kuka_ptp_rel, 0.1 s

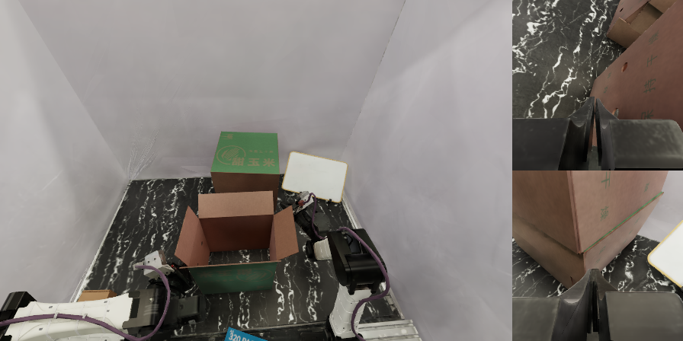R joints 6 110 37 78 -31 3, 449 -168 145, 79 61 8, 61 -79 2, 0. L joints -79 61 43 -67 -71 -109, 179 168 175, 94 16 -32, 28 -88 39, 0. Camera -78 -56 867, 71 0 -71, 2 -100 1

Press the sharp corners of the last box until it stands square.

R: PTP_REL {A1 -0.21, A2 1.22, A3 0.94, A4 0.67, A5 -1.19, A6 -3.84}
